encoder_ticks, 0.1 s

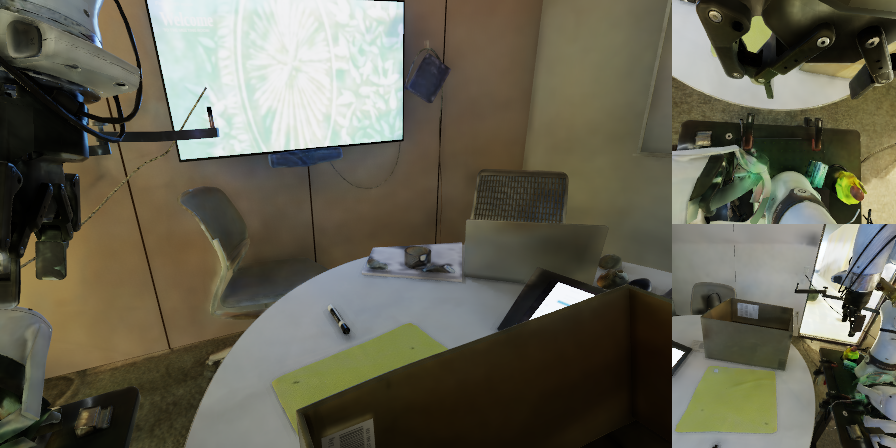R joints 6 -48 12 -159 0 98 10, 228 51 374, -19 -21 -96, 8 -98 19, 87. Camera 401 -262 499, 29 91 -31, 95 -32 -6
2121,1503,2187,243,2048,3163,2160,87

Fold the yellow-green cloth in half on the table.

2111,1533,2195,251,2057,3185,2193,81
